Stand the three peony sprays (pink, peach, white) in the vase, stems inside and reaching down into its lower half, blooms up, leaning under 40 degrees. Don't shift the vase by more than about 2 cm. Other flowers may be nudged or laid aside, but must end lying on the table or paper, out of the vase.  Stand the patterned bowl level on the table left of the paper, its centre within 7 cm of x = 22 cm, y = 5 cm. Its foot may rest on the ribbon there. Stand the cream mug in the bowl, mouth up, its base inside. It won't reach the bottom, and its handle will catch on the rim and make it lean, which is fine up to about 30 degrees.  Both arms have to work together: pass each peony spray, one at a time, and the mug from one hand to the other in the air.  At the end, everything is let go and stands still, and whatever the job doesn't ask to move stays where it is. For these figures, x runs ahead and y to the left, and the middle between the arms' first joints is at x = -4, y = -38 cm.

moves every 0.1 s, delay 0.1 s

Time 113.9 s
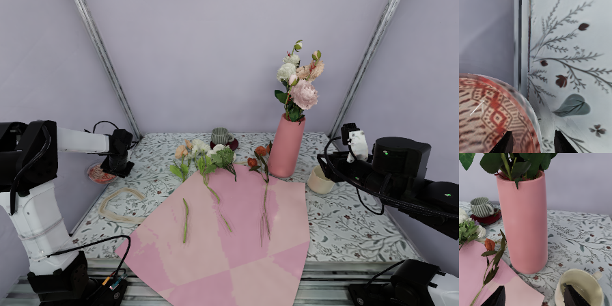C540 R574589346483539591599502517052 L373639378449582525585553500036

R512537512471515498500
R512533515472516499500
R514528518474517500500
R513525518475517501500
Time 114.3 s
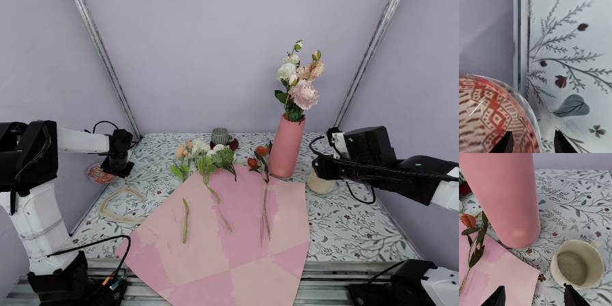C540 R576601352497567574600502501052 L373640378449582524585553500036

R511522517477516502500
R509524515477514502500
R506519508482510501500
R506517506483509501500
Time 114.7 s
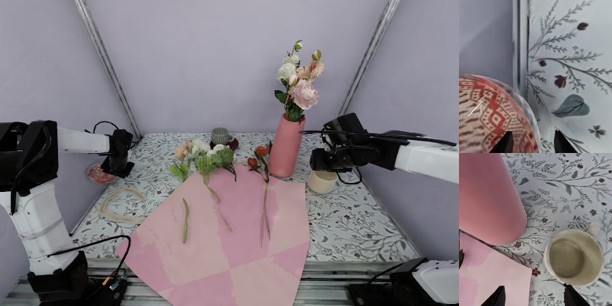C540 R578607358505579561599503488052 L373640378449582524585553500036

R505514505485508501500
R505512506487508501500
R505512506488507501500
R504512503489506500500
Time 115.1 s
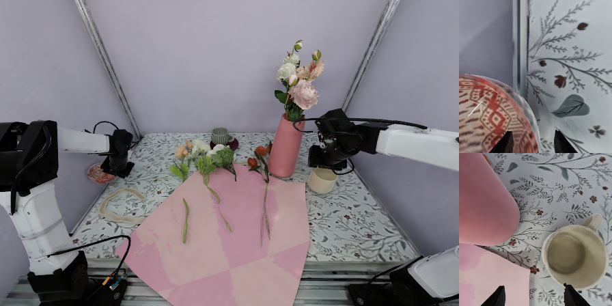C540 R578610360508586551598502481052 L373640378449582524585553500036

R504509503490505500500
R504508503491505500500
R504508503491504500500
R504508503491505500500
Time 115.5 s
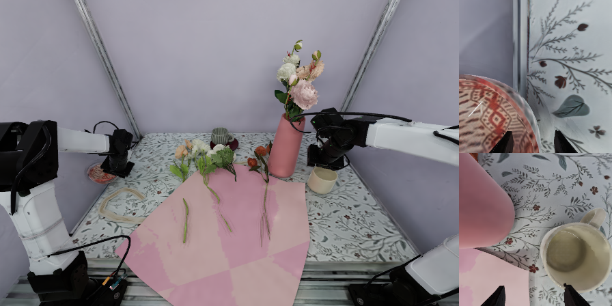C540 R579613362509589544597501477052 L373640378449582525585553500036

R504508503492504500500
R503506501493503500500
R503504498495502499500
R502502498496501499500
